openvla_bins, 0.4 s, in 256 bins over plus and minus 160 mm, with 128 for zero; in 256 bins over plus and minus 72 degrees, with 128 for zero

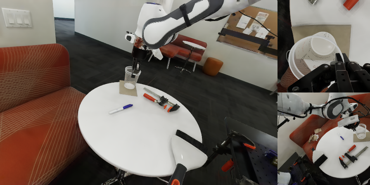R -30 -95 743, -25 74 63, 8 66 -75, 6. Camera 424, 25 -82 -51

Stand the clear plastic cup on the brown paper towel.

127 131 129 128 128 128 0
